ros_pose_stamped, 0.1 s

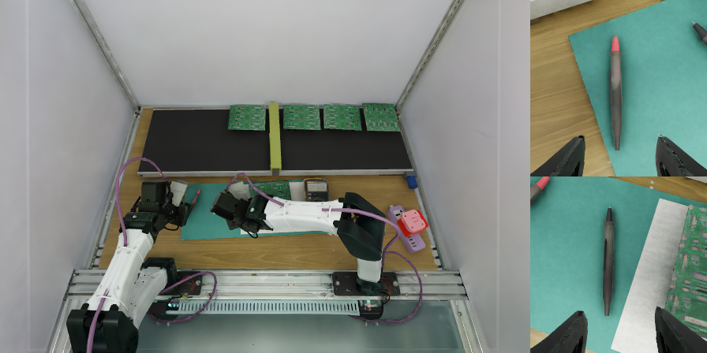R 209 94 104, 52 24 -82, 38 -92 -3, 42. L 220 278 100, 56 -14 -82, -28 -96 -3, 42. Camera -164 7 950, 51 0 -86, 0 -100 0
right_pose: {position: {x: 0.2086, y: 0.0937, z: 0.1038}, orientation: {x: -0.937, y: -0.180, z: -0.289, w: 0.073}}
right_gripper: {position: 0.0415}
left_pose: {position: {x: 0.2204, y: 0.2775, z: 0.1001}, orientation: {x: 0.944, y: -0.140, z: 0.299, w: 0.029}}
left_gripper: {position: 0.0418}

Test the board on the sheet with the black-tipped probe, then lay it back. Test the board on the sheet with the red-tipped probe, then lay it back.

right_pose: {position: {x: 0.2063, y: 0.0924, z: 0.0922}, orientation: {x: -0.940, y: -0.181, z: -0.285, w: 0.039}}
right_gripper: {position: 0.0405}
left_pose: {position: {x: 0.2199, y: 0.2770, z: 0.1003}, orientation: {x: 0.944, y: -0.145, z: 0.293, w: 0.048}}
left_gripper: {position: 0.0409}
